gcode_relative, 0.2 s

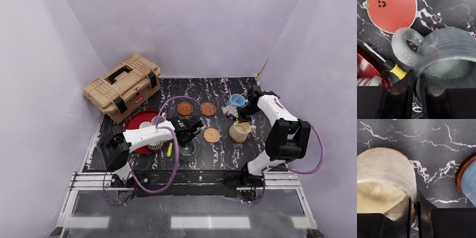R 308 -310 87, 8 33 -94, 100 2 9, 7. L 185 20 80, 26 -17 -95, -78 -62 -11, 6. Camera -126 23 852, 51 2 -86, 0 -100 -3

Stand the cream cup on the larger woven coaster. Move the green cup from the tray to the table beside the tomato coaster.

T1 G91 G1 X0.0 Y0.0 Z0.0 A0.0 B0.0 C0.0 S0.0
T2 G91 G1 X0.6 Y-0.1 Z0.4 A0.1 B0.1 C0.0 S0.0
